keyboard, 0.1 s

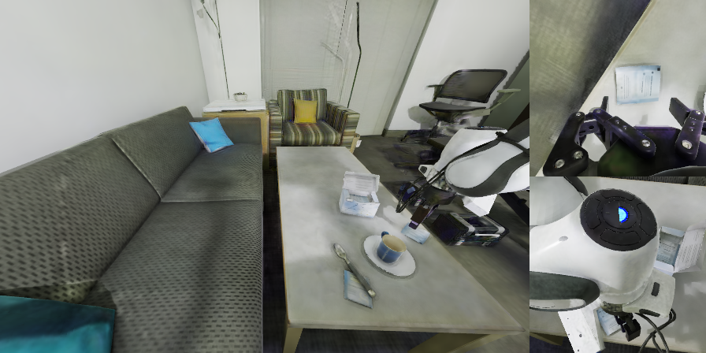R 553 475 415, 0 100 -1, -85 -1 -53, 88. Camera 521, -1 54 84, 100 2 0

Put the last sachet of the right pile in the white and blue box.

> x1
